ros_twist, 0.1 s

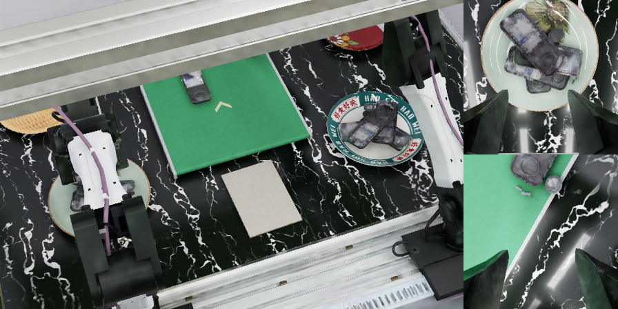R 531 -156 105, 42 29 -86, 51 -86 -3, 67. L 292 308 136, 56 1 -83, 1 -100 0, 64. Camera -522 323 1198, 57 -20 -80, -33 -94 0

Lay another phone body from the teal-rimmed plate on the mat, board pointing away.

right_twist: {linear: {x: -0.237, y: -0.115, z: 0.025}, angular: {x: -0.48, y: 0.56, z: 1.54}}
right_gripper: {position: 0.068}
left_twist: {linear: {x: 0.000, y: 0.000, z: 0.000}, angular: {x: 0.00, y: 0.00, z: 0.00}}
left_gripper: {position: 0.064}
